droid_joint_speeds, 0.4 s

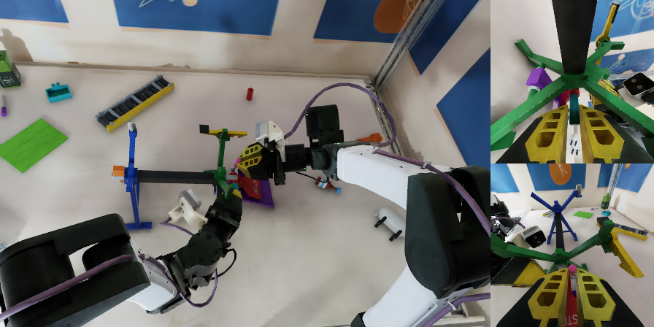R joints 9 103 59 -7 -65 -47, 361 -93 122, 10 94 -33, 99 -12 -4, 8. L joints -64 124 44 74 -38 -83, 307 -76 82, 90 -43 -8, 0 -18 98, 12. Camera -1 -2 699, 53 -14 -84, -8 -99 12

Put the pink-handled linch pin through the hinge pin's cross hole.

[0.00, 0.00, 0.00, 0.00, 0.00, 0.00, 1.00, 0.00, 0.00, 0.00, 0.00, 0.00, 0.00, 1.00]
